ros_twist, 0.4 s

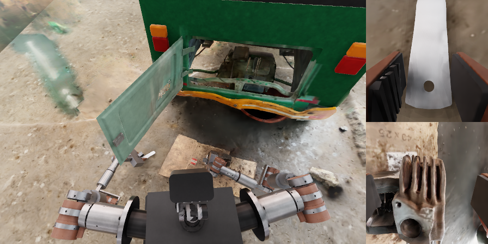R 397 -175 205, 61 -11 -78, 73 -30 61, 72. L 523 332 30, 35 -51 -79, -82 -58 1, 33. Camera -132 20 1477, 56 -1 -83, -6 -100 -2

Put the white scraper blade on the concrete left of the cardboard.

right_twist: {linear: {x: 0.000, y: 0.000, z: 0.000}, angular: {x: 0.00, y: 0.00, z: 0.00}}
right_gripper: {position: 0.072}
left_twist: {linear: {x: 0.000, y: 0.000, z: -0.008}, angular: {x: 0.00, y: 0.00, z: 0.00}}
left_gripper: {position: 0.000}
